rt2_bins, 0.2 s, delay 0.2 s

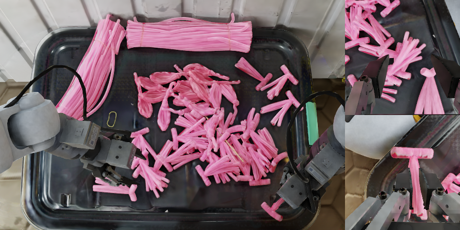R 236 -179 66, -33 33 -89, 72 70 0, 12. L 304 118 88, -15 -59 -79, -97 25 0, 55. Camera 95 48 1150, 30 0 -95, -1 -100 0

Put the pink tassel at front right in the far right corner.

0 128 128 128 128 128 128 255 123 139 125 127 128 119 109
